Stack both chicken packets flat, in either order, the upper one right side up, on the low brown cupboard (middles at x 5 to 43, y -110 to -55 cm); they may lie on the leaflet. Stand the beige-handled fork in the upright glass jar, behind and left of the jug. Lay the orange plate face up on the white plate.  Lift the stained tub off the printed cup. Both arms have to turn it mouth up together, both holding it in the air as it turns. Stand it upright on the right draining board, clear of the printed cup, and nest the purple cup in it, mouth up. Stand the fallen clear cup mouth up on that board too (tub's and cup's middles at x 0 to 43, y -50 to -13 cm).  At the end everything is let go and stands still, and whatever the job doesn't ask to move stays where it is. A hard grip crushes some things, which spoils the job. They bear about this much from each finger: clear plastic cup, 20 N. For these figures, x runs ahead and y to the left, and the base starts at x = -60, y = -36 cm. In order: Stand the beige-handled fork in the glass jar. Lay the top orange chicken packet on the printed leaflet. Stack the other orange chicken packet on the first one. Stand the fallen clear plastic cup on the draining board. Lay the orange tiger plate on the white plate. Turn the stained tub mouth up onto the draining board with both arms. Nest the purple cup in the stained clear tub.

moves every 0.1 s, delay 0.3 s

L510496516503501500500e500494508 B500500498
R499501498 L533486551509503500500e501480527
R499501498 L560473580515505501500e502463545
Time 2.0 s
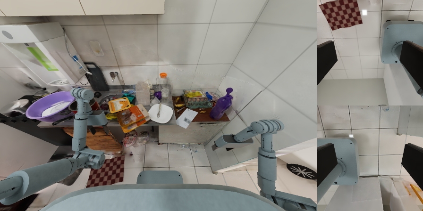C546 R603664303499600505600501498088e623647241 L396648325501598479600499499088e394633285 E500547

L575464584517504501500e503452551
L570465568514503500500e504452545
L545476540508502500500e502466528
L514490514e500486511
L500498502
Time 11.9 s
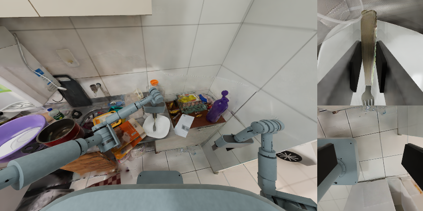C546 R604665302499600505600501499088e625647241 L491660368500599513600500500018e423606308 E500547

hold
hold
hold
L503499501499501499500e501499500
L510495501499503495500e500501499
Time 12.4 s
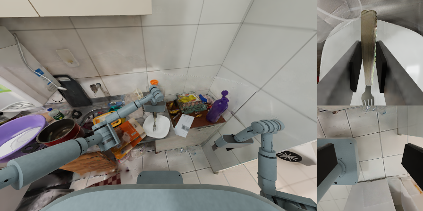C546 R604665302499600505600501499088e625647241 L491657367500599513600500500018e424605309 E500547

L519488502500506489500e497506497
L526481504501509483500e496509495
L530473507503511479500e495512493
L530463511505511476500e496513492
L527451517508511473500e495514491
L519441523513510472500e495516489
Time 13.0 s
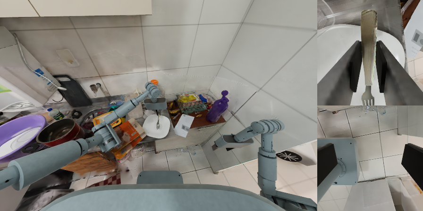C546 R604665302499600505600501499088e625647241 L502649369522597512597480488018e423607307 E500547

L507432529517507471500e495518487
L492425533520505471500e494518486
L475420536524501473500e495517486
L458421537526496476500e495518485
L442424535527492479500e496517484
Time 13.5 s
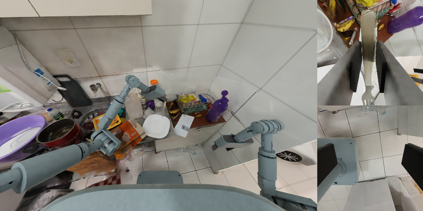C546 R604665302499600505600501499088e625647241 L512617381570567524570441460018e421616301 E500547

L429429530528489483500e497516484
L421437524526486486500e497515484
L418446517524485489500e498513485
L419455509522484492500e499512486
L426464504518485494500e499510488
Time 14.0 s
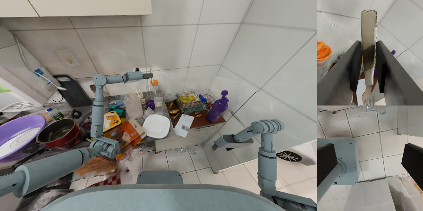C546 R604665302499600505600501499088e625647241 L483575399582514555553446435018e418625293 E500547

L439474500514487497500e499507491
L454482498510490498500e499506493
L474491498506494499500e500504495
L491498499502498500500e500502498
hold
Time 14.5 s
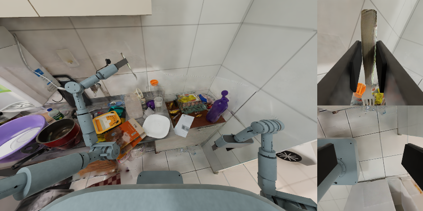C546 R604665302499600505600501499088e625647241 L445553403564481574565463434018e418630287 E500547

hold
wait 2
L498507503501499503500e491503498
L493527510502498510500e467510493
L485553517503498517500e438514485
L477574520503497522500e421513478
